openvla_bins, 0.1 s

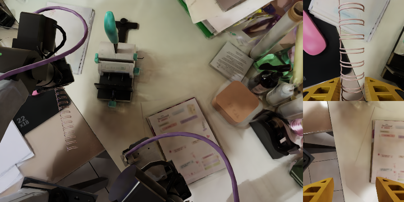R -4 153 539, -22 -13 97, 89 -44 14, 46. L -240 -63 661, -12 -3 99, 96 -27 10, 24. Camera 758, 0 -23 -97

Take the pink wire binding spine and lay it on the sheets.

128 127 128 128 128 128 127 125 117 132 127 130 136 38
